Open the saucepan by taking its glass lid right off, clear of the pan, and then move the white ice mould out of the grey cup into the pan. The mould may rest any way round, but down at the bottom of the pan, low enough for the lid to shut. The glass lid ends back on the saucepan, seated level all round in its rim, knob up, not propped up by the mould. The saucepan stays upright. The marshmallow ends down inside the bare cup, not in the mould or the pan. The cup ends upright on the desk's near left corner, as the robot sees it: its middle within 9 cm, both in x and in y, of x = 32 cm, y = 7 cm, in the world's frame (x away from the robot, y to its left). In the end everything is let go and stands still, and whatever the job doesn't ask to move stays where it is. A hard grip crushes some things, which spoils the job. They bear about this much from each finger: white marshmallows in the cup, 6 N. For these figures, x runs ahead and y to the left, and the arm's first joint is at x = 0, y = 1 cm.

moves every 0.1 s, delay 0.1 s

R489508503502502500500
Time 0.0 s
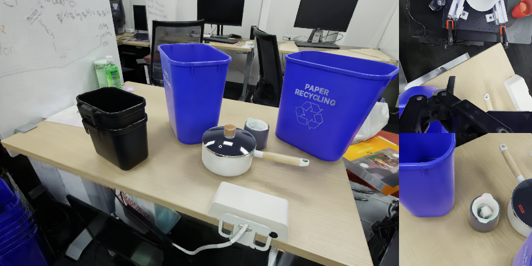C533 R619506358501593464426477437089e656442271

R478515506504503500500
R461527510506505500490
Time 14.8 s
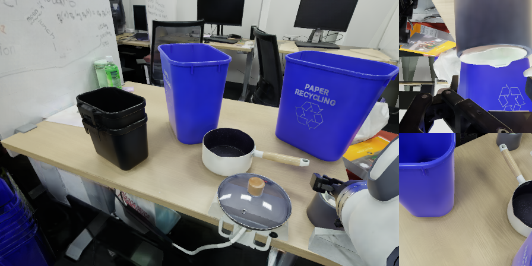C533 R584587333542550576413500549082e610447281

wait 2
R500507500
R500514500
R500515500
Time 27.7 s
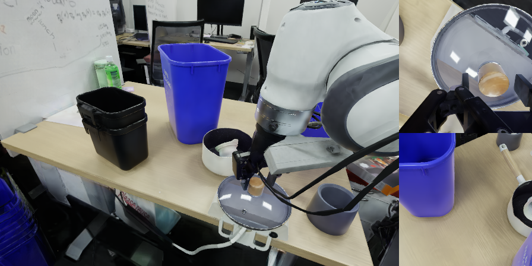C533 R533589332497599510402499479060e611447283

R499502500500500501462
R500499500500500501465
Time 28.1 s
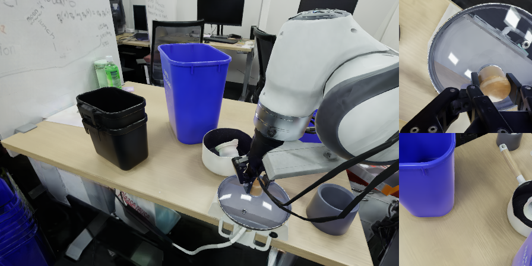C533 R533590332496599510402498478038e609448283

R500499500500500500485
R500499500500500500485
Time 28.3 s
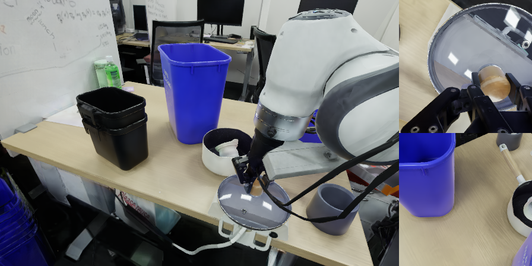C533 R533590332496599510402498478037e609447283

R500484500501500500485
R500470501503500499490
R498464520503500499490
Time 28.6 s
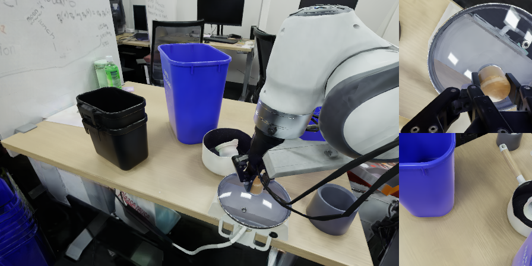C533 R532587332496599511402499478037e612446283

R495471539503501499490
R490488560
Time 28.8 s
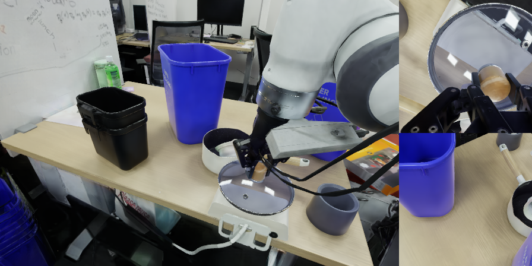C533 R532579337496599513402499479037e617445285

R487497562
R486499565
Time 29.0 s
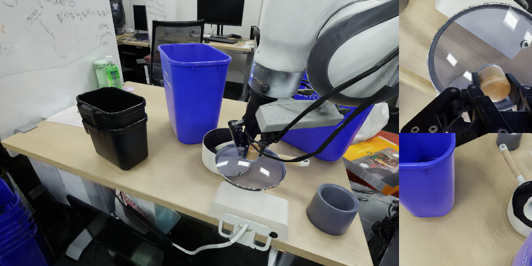C533 R531577350497599515402500479037e613446286

R486494565
R486491560
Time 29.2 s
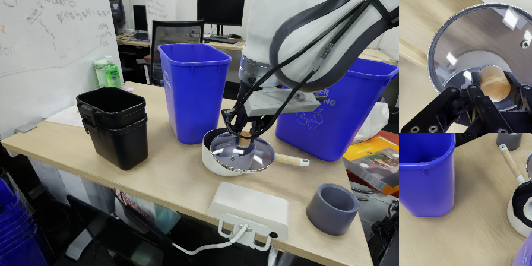C533 R528576364497599515402501479037e605450288

R486493558
R489508539
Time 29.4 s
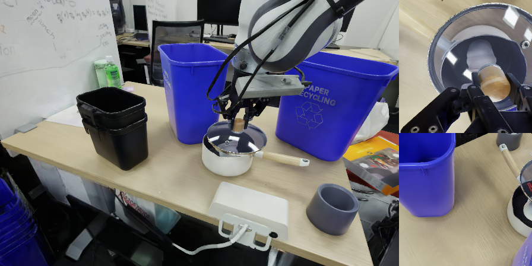C533 R526574377497599515402500479037e600454292

R492521521
R495517503
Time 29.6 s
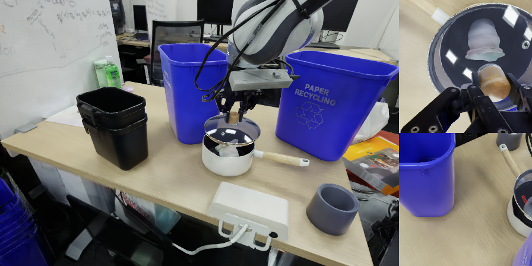C533 R525577385498599514402501479037e595458295

R496504502
R498495500
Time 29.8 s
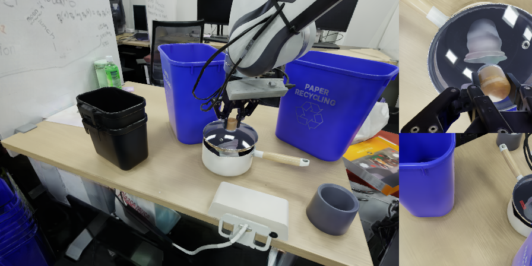C533 R524580385498599515402501479037e593459296

R500498500
hold
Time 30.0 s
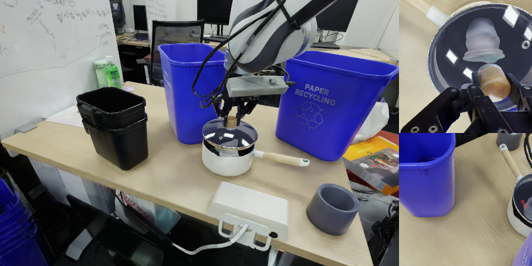C533 R524579385497599514402500479037e594459296

hold
hold
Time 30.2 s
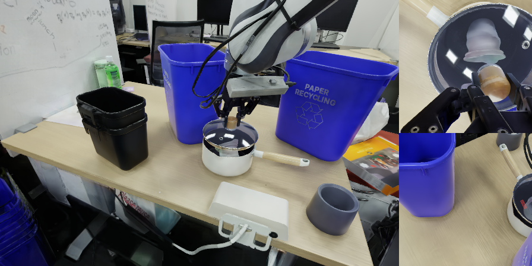C533 R524579385498599514402501479037e593459296

hold
hold
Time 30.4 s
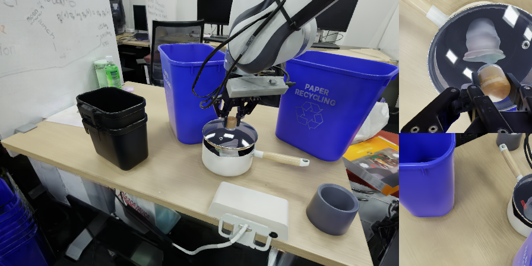C533 R524579385497599514402500479037e593459296

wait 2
R500507500
R500514500
R500516500
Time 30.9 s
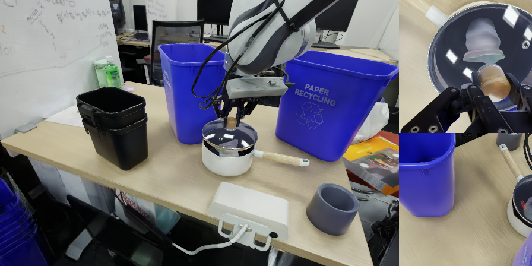C533 R524581385497599514402501479037e593460296

R500512500
R500507500
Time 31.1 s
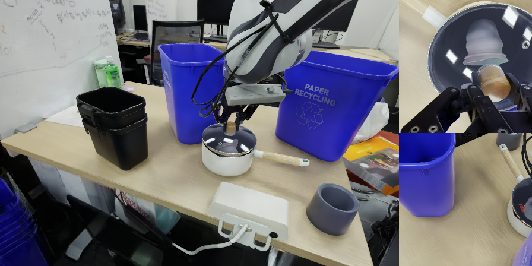C533 R524584385498599515402501479037e591461297

R500508500
R500507499500499500523
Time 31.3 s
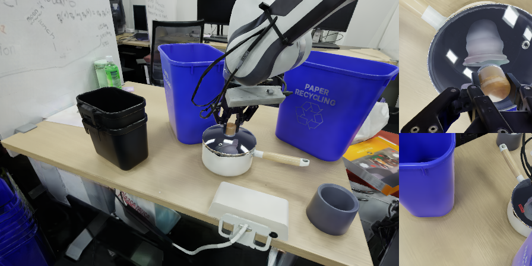C533 R524585385497599514402501479037e591462297

R499503499500499500523
R500501499499500500523
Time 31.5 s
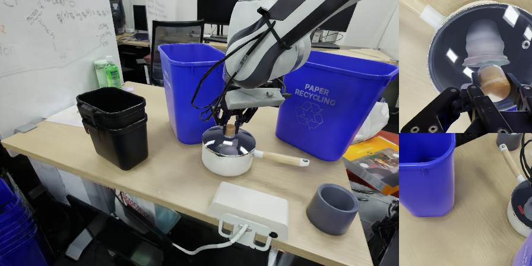C533 R524586386497599515402501478041e590462297

R501501499499501500515
R501501499499500500506
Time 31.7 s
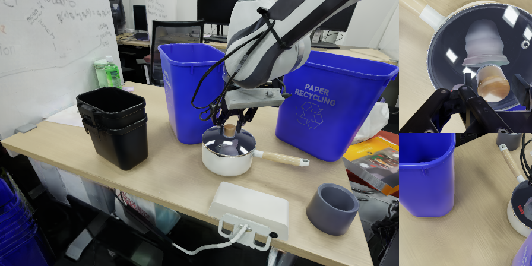C533 R524586386497599515402500478057e590462297

R500502498
hold
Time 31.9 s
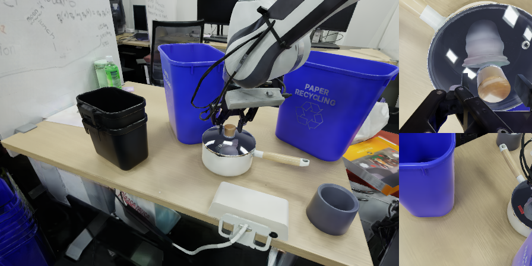C533 R524586385497599514402500478061e590462298

hold
hold
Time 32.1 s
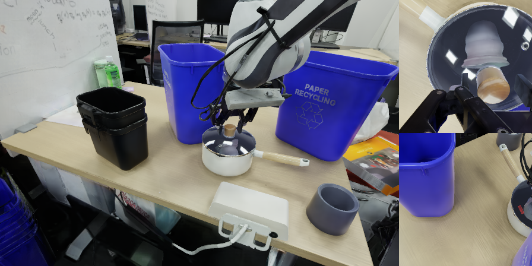C533 R524587385497599514402500478061e590462298

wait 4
R501489500
R501478500
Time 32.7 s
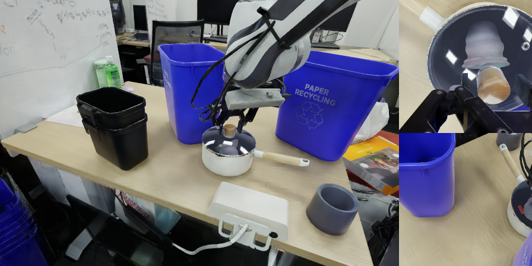C533 R524586385497599514402500478061e591462298

R504464496
R507459492
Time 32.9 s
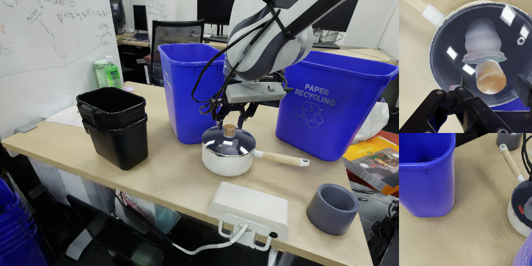C533 R524581385497599514402500478061e593460297

R512461485
R516465481
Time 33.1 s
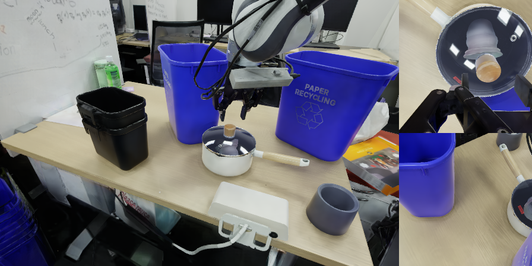C533 R525572383497599514402500478061e598455295

R515474483
R511481488
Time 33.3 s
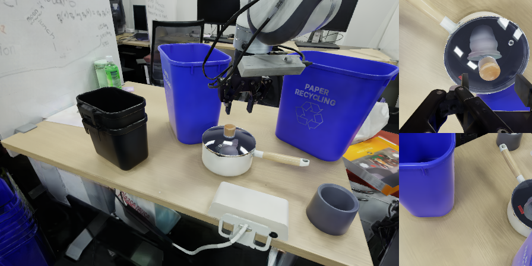C533 R528565380497599514402500478061e605451293

R506492496
R502499499
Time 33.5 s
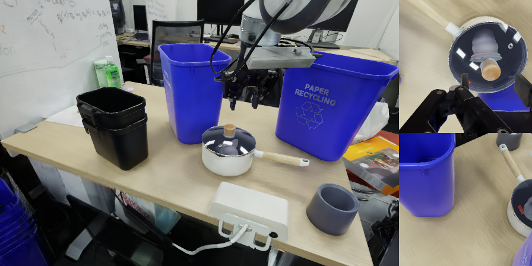C533 R530562378497599514402500478061e609449292

hold
hold
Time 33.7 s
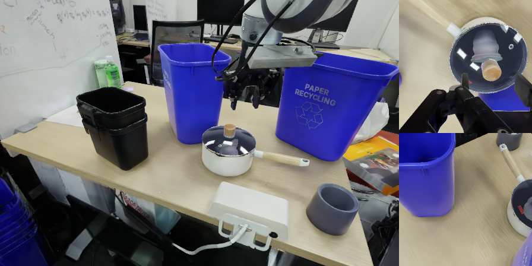C533 R530562377497599514402500478061e609448292

hold
hold
hold
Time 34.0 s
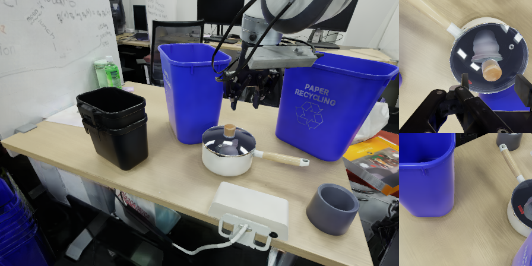C533 R530562377497599514402500478061e609449292

hold
hold
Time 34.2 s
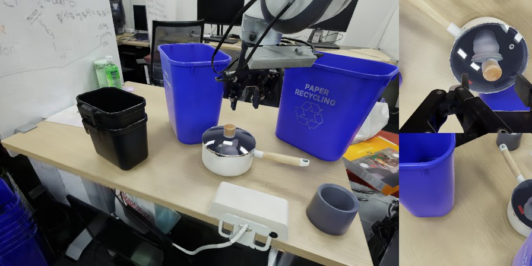C533 R530562378497599514402500478061e609449291

hold
hold
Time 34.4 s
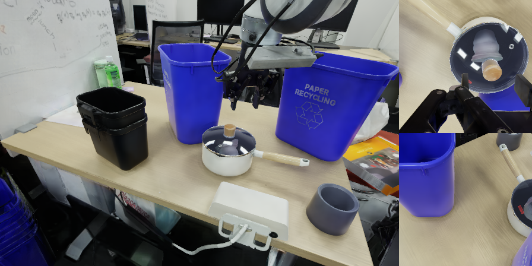C533 R530562378497599514402500478061e609449291

hold
hold
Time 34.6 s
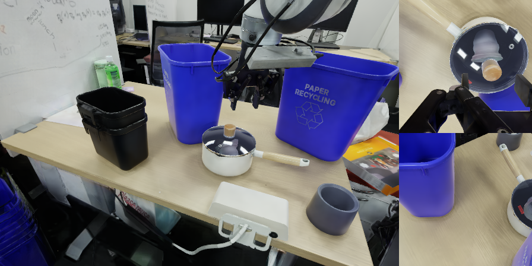C533 R530562378497599514402500478061e609449291

hold
hold
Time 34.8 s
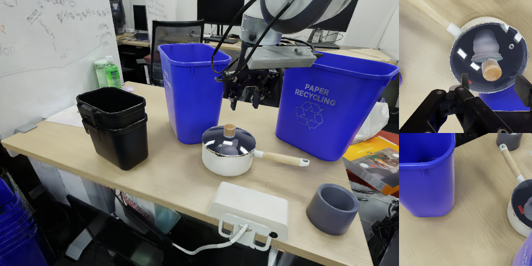C533 R530562378497599514402500478061e609449291

hold
hold
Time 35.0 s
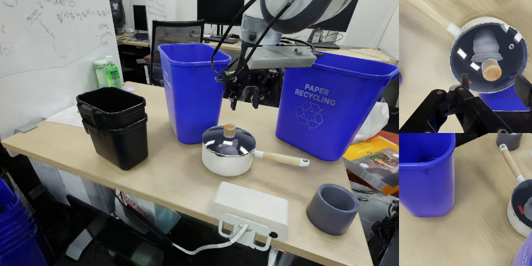C533 R530562378497599514402500478061e609449291

done
